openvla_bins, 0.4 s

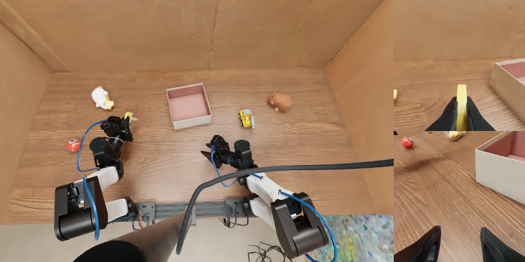R 39 79 827, -81 -26 53, 53 -73 44, 39. L -301 -52 807, 18 -86 49, 98 14 -13, 8. Camera 893, 1 -38 -92

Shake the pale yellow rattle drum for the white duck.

124 122 129 128 125 114 215 170 131 116 136 155 176 0
